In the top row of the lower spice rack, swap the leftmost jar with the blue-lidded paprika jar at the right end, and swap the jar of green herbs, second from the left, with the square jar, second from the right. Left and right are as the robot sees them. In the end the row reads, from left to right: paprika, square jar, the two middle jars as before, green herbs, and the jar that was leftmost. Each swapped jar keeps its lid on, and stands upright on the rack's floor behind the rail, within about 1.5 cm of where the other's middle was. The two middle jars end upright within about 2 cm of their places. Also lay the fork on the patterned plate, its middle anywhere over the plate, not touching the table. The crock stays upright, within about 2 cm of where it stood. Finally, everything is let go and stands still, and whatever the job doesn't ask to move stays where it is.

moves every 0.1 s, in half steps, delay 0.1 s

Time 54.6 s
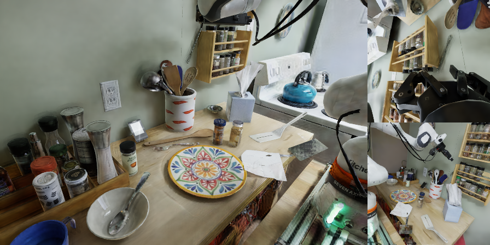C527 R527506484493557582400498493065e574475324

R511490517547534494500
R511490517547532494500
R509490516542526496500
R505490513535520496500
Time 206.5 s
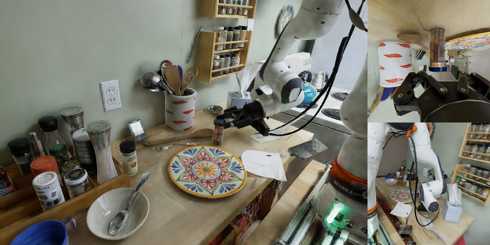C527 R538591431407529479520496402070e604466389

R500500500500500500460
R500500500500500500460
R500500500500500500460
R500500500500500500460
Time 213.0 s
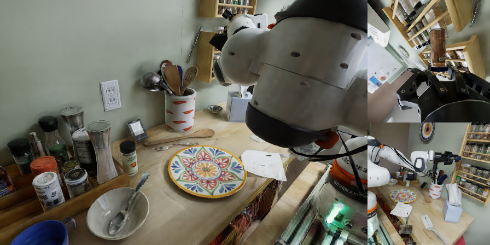C527 R556497488515484597416446504050e544516324

R470492521513494510490e482534529
R472492516507494508490e488524518
R472492511505494507490
R472494511502496506490
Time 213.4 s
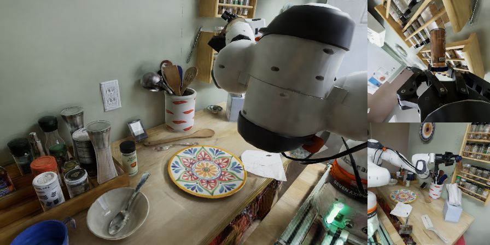C527 R555497489515479597417444500050e541520327

R477494512
R479494513
R486498514
R494498511
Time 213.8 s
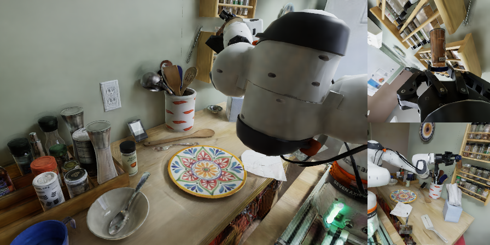C527 R552497489514478597418442498050e541522328

R499500507
hold
hold
R502498495
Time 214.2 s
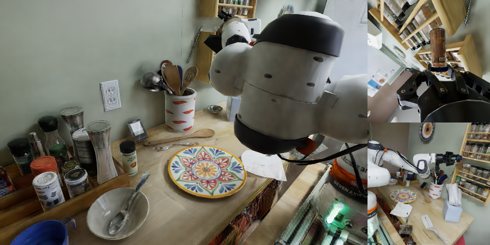C527 R551497491514478597419442499050e540522329

R502498495
R500498496
R500500496
R500502496
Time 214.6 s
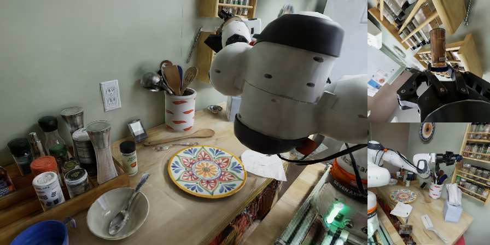C527 R551496491514478597419442499050e540522329

R500502496
R500502496
R501502497
R503502497
R506502498
R506502498
hold
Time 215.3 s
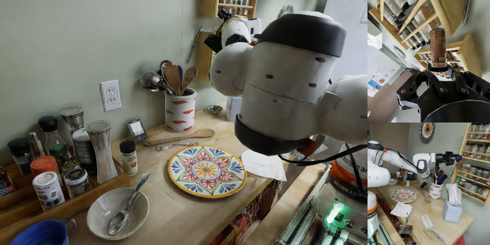C527 R551497491514479597419442499050e540522328

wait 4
R498500501503498501490
R498500501502496506490
R493498505506494509490
R490498508509494511490
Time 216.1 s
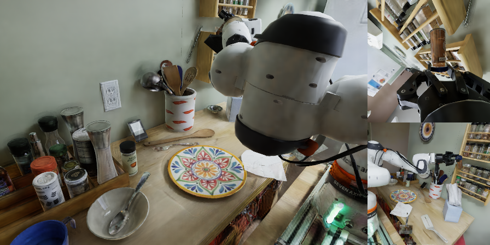C527 R552497490514479597419441499050e540522328

R485502517508496510490e488526524
R481506523508496510490
R476510527507498506490
R475516530506498504490
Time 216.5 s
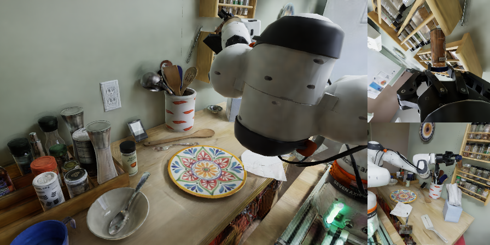C527 R550497491513477597422438496050e540524329

R475520530506500504490
R475524528506500504490e484562530
R474526526
R473526524503500503490
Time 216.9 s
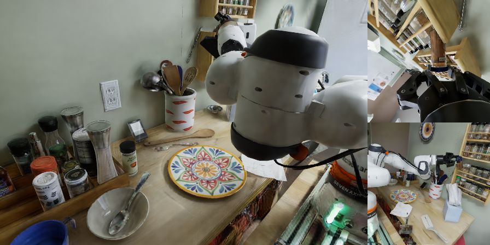C527 R547499493513476596422438495050e539529331

R472528522500500500490
R472530522
R472526522495498498490
R472522522491498495490
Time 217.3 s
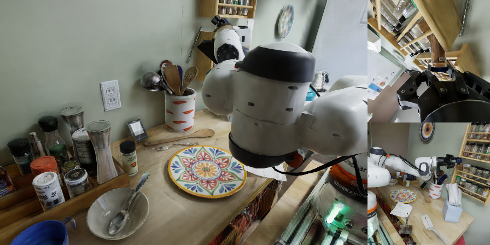C527 R545503495513477596420440497050e538533332

R470518523488498492490
R469516525485498489490
R469514525481498486490
R470514527479498487490
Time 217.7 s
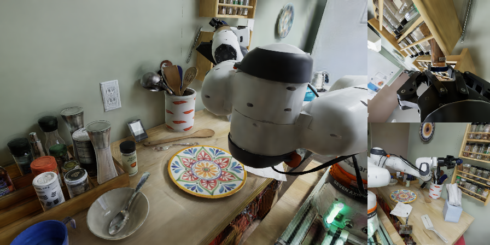C527 R544504497513479597417444499050e538532333

R472512527478496488490
R471512525476496488490
R473512524476496488490
R475510523474496489490
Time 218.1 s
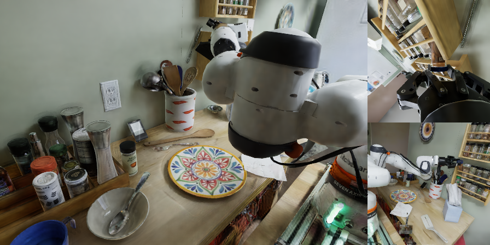C527 R542505499512485598413450502050e538527333

R476508521476498488490
R477508518476498488490
R477508518476498488490
R477508518476496488490
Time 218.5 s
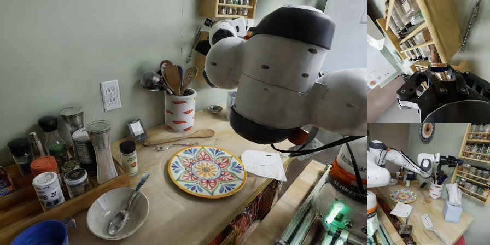C527 R540505501511492599410457507050e539520333

R477508518476496488490
R477508518476496488490
R477508518476496488490
R478506515476496488490
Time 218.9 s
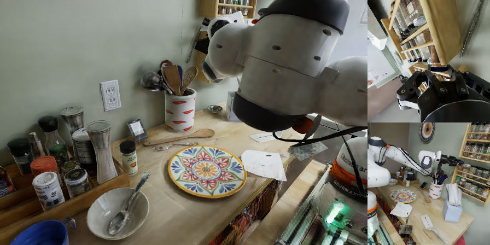C527 R539506502512500599407464511050e541514334

R476506516478496488490
R476504516478496488490
R477504518477496486490
R475504519477496486490
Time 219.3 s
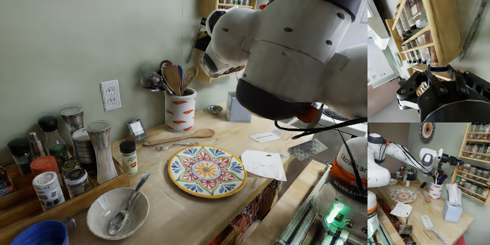C527 R537506504512507599405472514050e543509334

R475502519476496488490
R475502519476496488490
R475500519478494488490
R475500519478494488490
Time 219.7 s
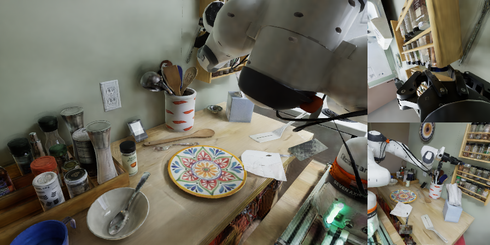C527 R536507505514516598403481517050e545504335

R475500519478494488490
R476500521478494488490
R479502524478494489490
R482504525478494489490
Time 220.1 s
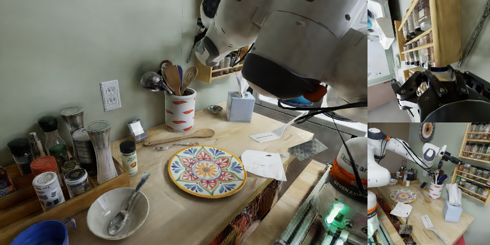C527 R535507507515522596402490518050e546500336

R483502522484494493490
R485502521488496496490
R488502518491496499490
R487502516493496499490
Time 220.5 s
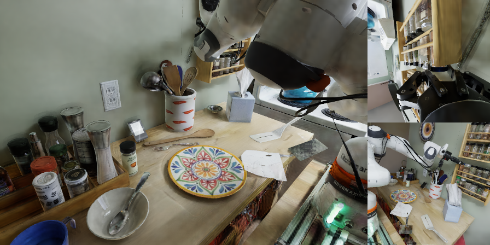C527 R534508508516526595402493518050e547498337

R488502513494496500490
R488500513494496500490
R488500513494496500490
R489500511
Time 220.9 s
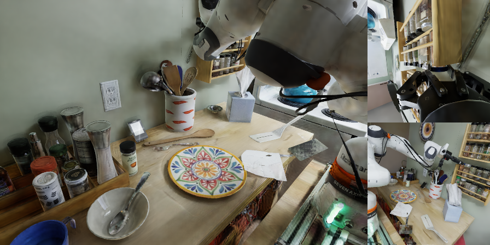C527 R534508508516528595402494518050e548496338

R490500508
R493502505
hold
hold
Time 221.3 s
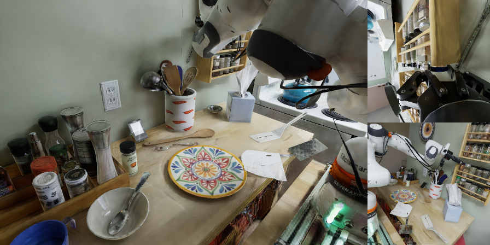C527 R533508510514530595402494516050e549494340

hold
hold
hold
hold
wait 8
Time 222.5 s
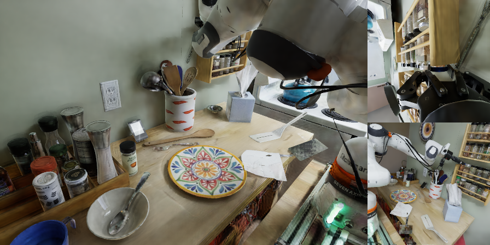C527 R532508510514529595401494516049e549495340

hold
R504500498
R504500498
R504500498
R504500498501500502514
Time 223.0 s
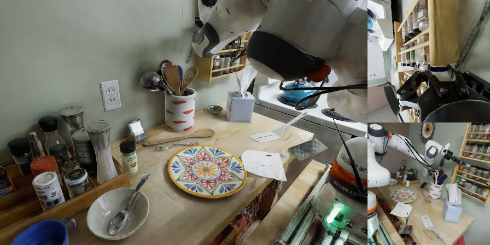C527 R532508510514529595401495516049e548495340

R504500498501500502514
R504500498501500502514
R501500497501500502508
R497496497
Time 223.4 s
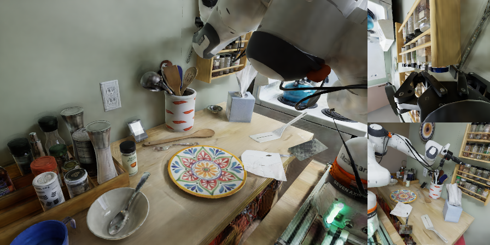C527 R533508510515529594402494517063e548495340

R495496498
R495496498
R497498499
hold
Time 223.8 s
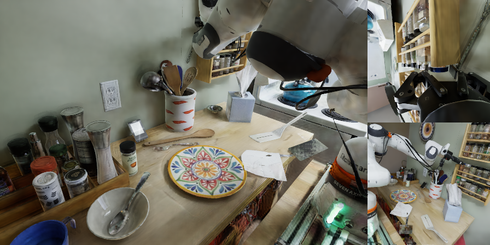C527 R533508510514529595402494516063e549495339

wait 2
R500496483
R496492465
R493488440
R492484423
R494486412
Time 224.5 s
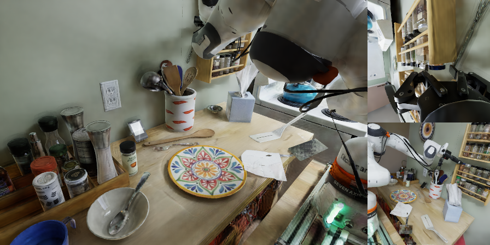C527 R530506504512528595401493514063e550495334

R499488408
R502496415493510503500
R505504422487514510500
R504518429482518514500
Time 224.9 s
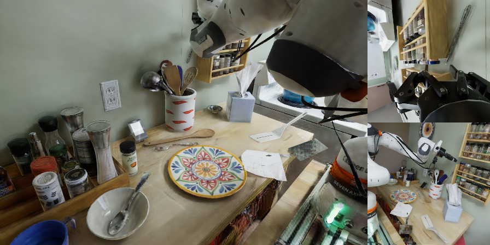C527 R528505492512530595402491516063e553497323

R501530433479520517500
R495552424472524520500
R489570414469526524495
R482586404466528527492
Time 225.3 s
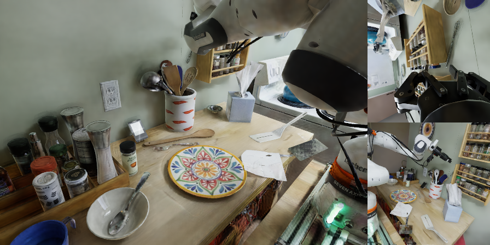C527 R527509483517540590404484525062e556498316

R479596396464530528493
R480604392462530529494
R481610391460530529500
R481614391460530529493
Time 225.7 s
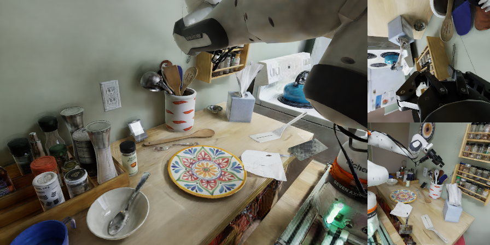C527 R524524467521558579412476541052e559500309

R481618391457530528500
R481620389457530528493e530478483
R481622389457530528500
R477622386456530529493
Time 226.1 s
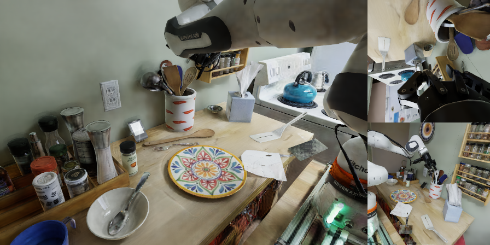C527 R522539452522573564424472559045e563501304

R474624383454528530500
R468622384452528530493
R461622384452528530500
R453620385450528531495
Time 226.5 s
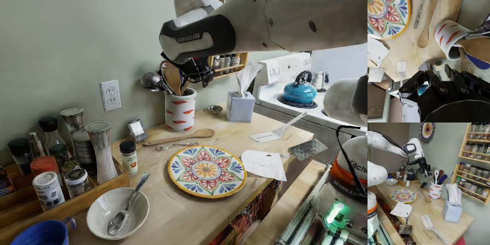C527 R518555437519586547439472574037e566499302

R446618388450528531500
R438616396449528529500
R432614402449526529500
R432606424450524525500
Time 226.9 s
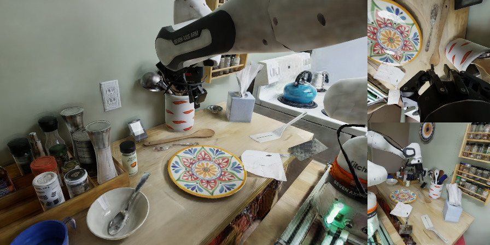C527 R511572424510595529455479587034e567496304

R433596443451522522500e476442590
R443574467456518518500e470446596
R445554481459514517500
R452526487469506515500
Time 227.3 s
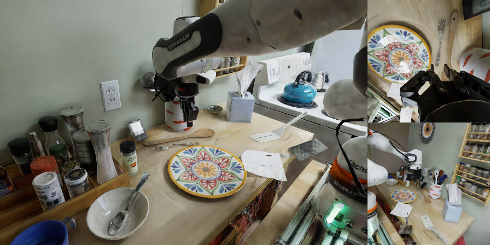C527 R507587418504599511468491594034e564493310

R458508482477502512500
R462496477482498509500
R465494471486496508500
R467496472487494505500
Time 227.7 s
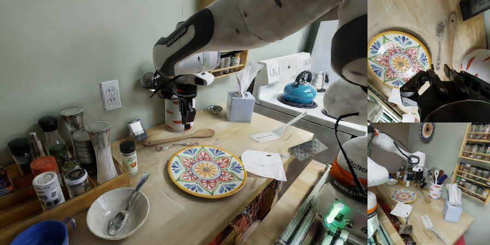C527 R505589420501600504472496596034e562490317

R472498473489496505500
R476498479491496504500
R486496486493498503500
R493496494494500500500
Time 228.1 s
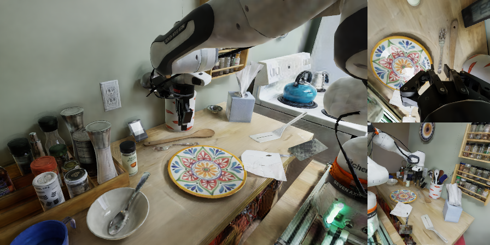C527 R501589416499600501470498595034e562488318

R500498500
hold
R505502502
R504502500
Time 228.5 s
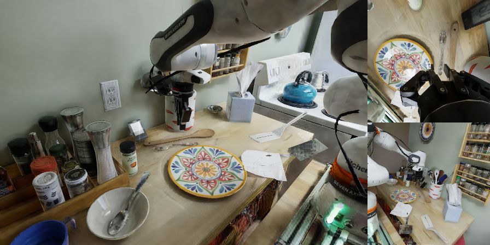C527 R500589416498600498470501595034e562487320

hold
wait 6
R503500503
hold
hold
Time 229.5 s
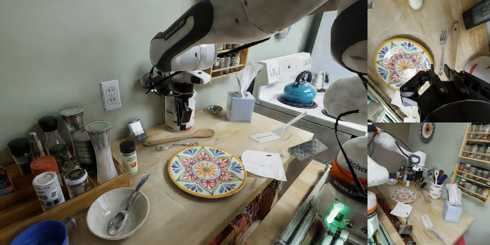C527 R501589416499600498470501595034e562487320

hold
hold
hold
hold
hold
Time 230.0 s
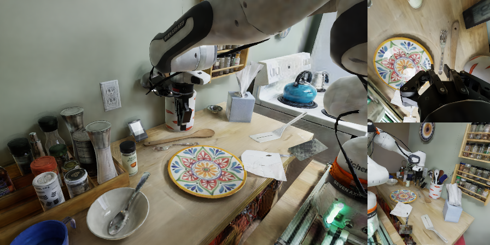C527 R501589416500600499470501595034e562488319

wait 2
R495514509
R492532516
R486556525
R480578536
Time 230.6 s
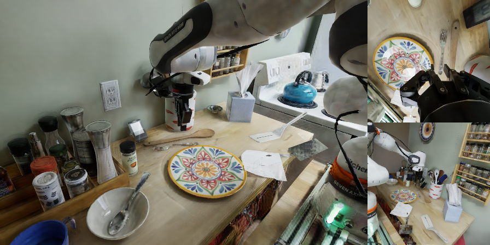C527 R501591417501600499470501595034e560489320

R477592538
R477596538
R477584529
R477570522502498506500
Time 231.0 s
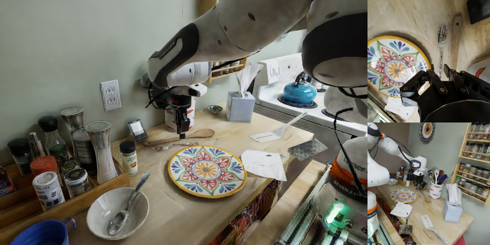C527 R501602420502600499471502596034e555492324

R476556514500496506500
R476550510501496508500
R478546509501498508500
R480546508500498506500
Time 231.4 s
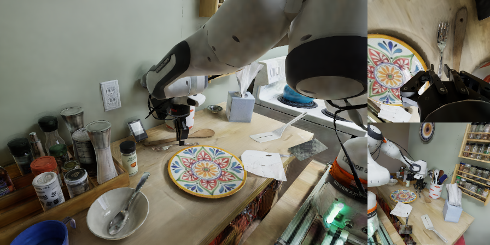C527 R500610422502600499470501595034e551497326

R481534508500498506500
R480522508500498506500
R479512506499498509500
R478506505499498509500
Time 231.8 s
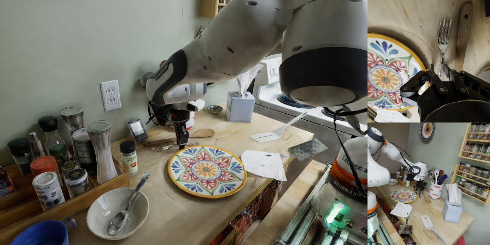C527 R500615422503600500470501595034e550499326

R478506505499498509500
R480506504499498509500
R484506502499498507500
R490504502
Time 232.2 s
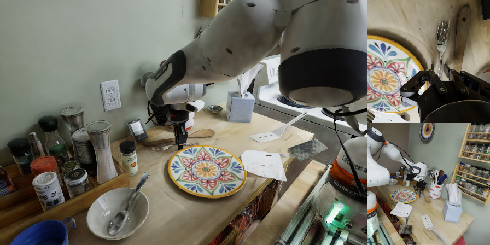C527 R499615423501600500470500595034e549500326

R494500500
R497500497
R498500494
R498500494
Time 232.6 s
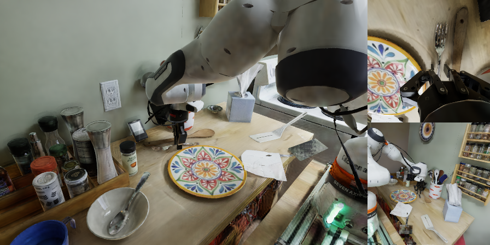C527 R498615423499600500469500595034e549500327

R498500494
R500500494498500501466
R500500494498500501466
R500500494498502501469
R502502495498502501478
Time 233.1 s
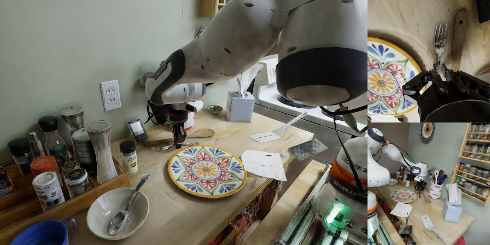C527 R497615423499600500469500595011e549500327

R504502494497502499488
R505502496499502498493
R505502496499502498493
R505502496499502498493
R505502496
R505502496
R505502496
R505502496
R505484496
R505468496
R512438487
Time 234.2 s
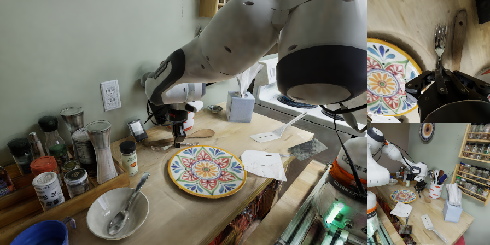C527 R497615423499600500470500595007e550499327

R521408478
R546400449
R568406418
R588434393
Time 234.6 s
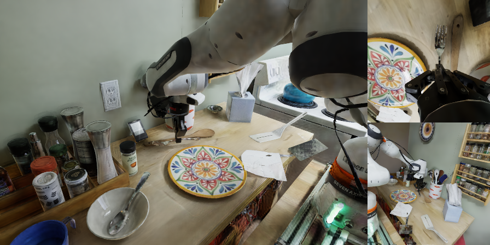C527 R499606420498600500470500595007e554495323

R602458379
R608480378
R609492386
R602508400
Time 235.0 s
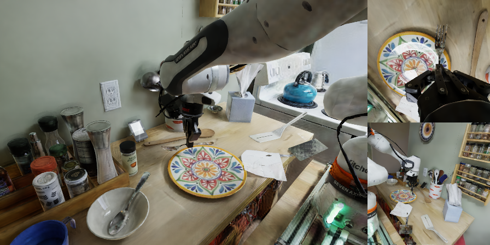C527 R513602399500600496469503595007e570487310

R592520413507500501493
R566534440506502504493
R545540468506502504493
R522538495506502504493
